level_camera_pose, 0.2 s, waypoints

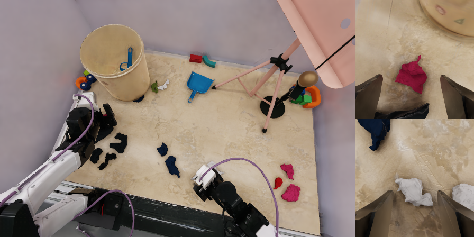R 91 725 -5, -57 61 56, 70 -1 72, 59. L -329 688 253, -13 57 81, 99 0 16, 79. Camera 751, 0 94 33, 100 0 0
R523681249443561556570499572059 L418672313487557581599500516079

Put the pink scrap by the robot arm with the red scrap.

R527679245447567551570500572060 L418678316487554583599499516079
